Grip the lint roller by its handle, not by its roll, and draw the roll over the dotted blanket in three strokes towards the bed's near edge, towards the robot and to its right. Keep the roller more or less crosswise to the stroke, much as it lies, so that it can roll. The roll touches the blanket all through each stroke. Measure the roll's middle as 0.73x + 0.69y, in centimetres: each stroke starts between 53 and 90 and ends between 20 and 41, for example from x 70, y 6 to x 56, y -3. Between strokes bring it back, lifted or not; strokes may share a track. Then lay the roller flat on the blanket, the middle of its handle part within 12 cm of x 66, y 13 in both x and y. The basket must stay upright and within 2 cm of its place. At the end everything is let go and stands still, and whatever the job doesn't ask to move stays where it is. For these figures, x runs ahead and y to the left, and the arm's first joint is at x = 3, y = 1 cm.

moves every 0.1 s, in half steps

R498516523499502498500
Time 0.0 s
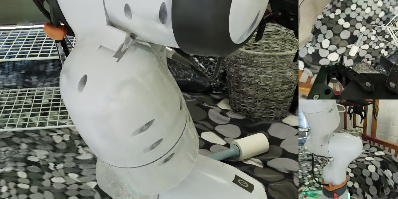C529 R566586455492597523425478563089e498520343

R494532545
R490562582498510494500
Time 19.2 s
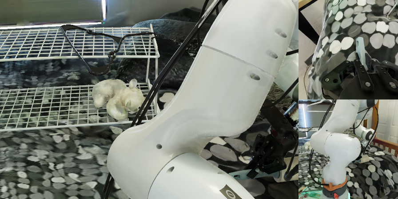C529 R565679469440579489481499598021e553543406

R493490458495498505490
R489490476495498505490
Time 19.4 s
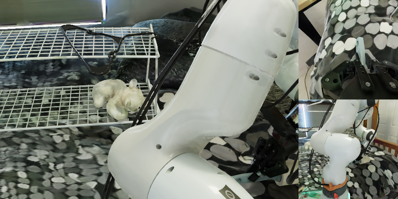C529 R565679466439579489481499598021e553543405

R490490486495498505490
R491490490495500504490
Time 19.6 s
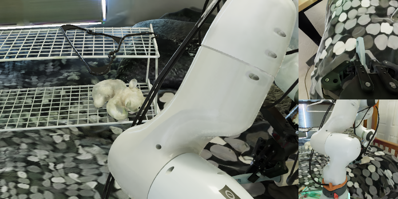C529 R565679466439578489480499598021e552543405

R493490490495500504490
R493490490
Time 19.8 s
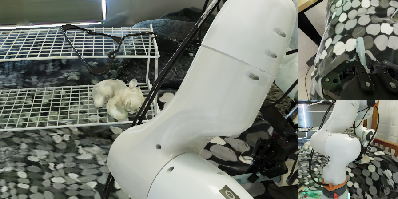C529 R564679465439578489480499598021e552543405

R493490491
R496492495
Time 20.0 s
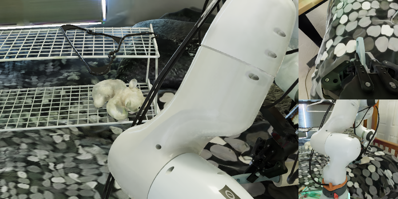C529 R564678465438577488480499598021e552542405

R501496498
R502496499
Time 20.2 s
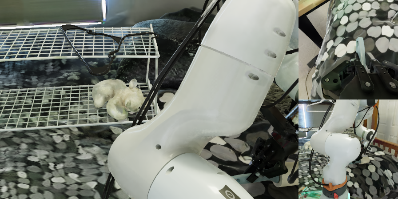C529 R564678464437577487480500598021e552542405

hold
hold
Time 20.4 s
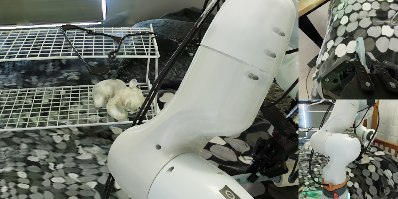C529 R564678464437577487480500598021e552542405

hold
hold
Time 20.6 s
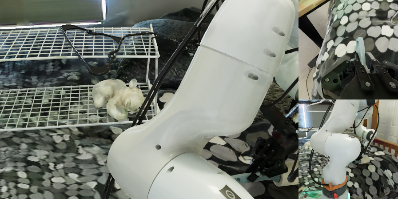C529 R564677464438577487480500598021e552542405

hold
hold
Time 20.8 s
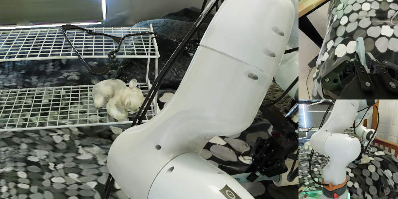C529 R564677464438577487480501598021e552542405

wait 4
R489484522500498500490
R479466543
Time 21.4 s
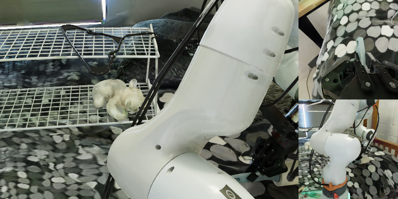C529 R563677465438577487480501598021e551542405

R455454583502484499490
R437448617502474499490
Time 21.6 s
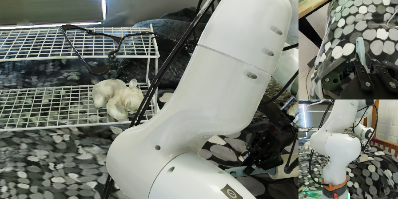C529 R560673470438577486477500597021e550542406

R429468632502466499490
R433494633499462498490
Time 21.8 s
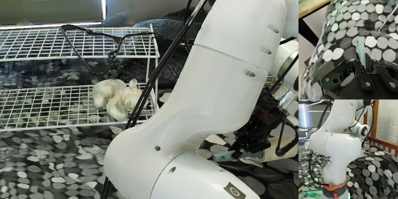C529 R553668480440578482470499595021e547542410

R451534615498464499490
R465568599496470499490
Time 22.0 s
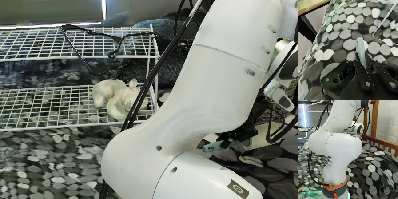C529 R547668488443578477461499592021e545546415

R486590575496482501490
R497600557496490501490
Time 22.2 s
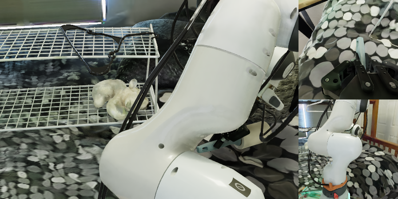C529 R544673493443578474457499590021e546551420

R508594537496494501490
R516584527
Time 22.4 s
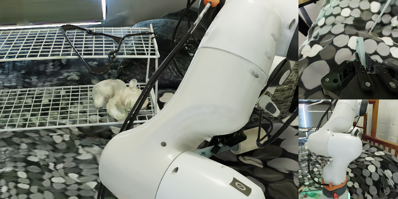C529 R543678495443577473456500590021e547555422

R518566520
R517554518
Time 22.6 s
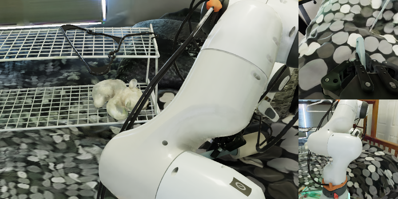C529 R543682496442577472456500590021e548559424

R517540516
R516530514
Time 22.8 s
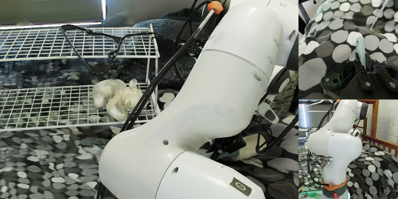C529 R544684496442576472456500590021e548561425

R516524512
R514522513
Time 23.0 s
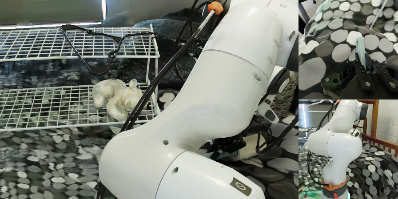C529 R544684496442576472456500590021e548561425

R513522511
R513522509
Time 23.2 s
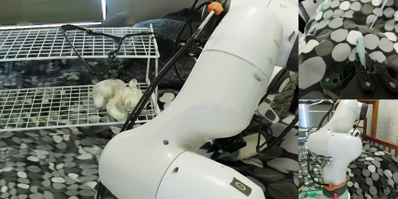C529 R544685497443577471456500590021e548562425

R510522507
R507518509
